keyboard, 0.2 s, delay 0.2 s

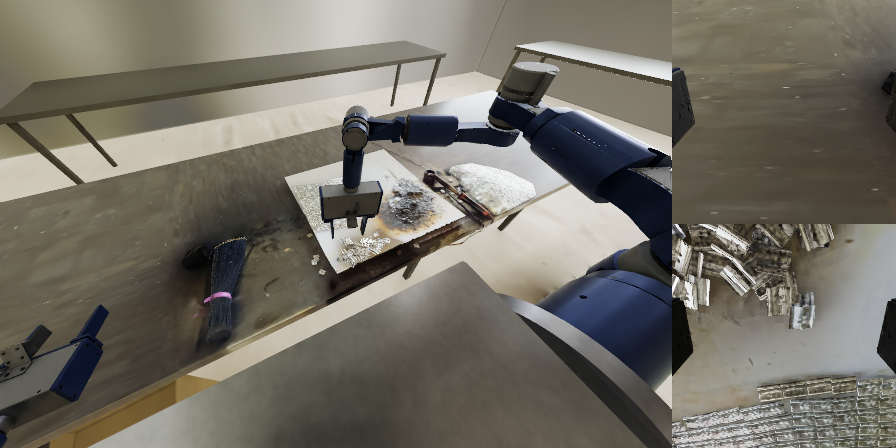R 36 517 406, -1 100 1, -99 -1 -16, 85. L -529 459 124, -40 36 85, 91 1 42, 86. Base. Head -25 50. Camera 594, 0 76 64, 100 0 0

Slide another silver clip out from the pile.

R> f3
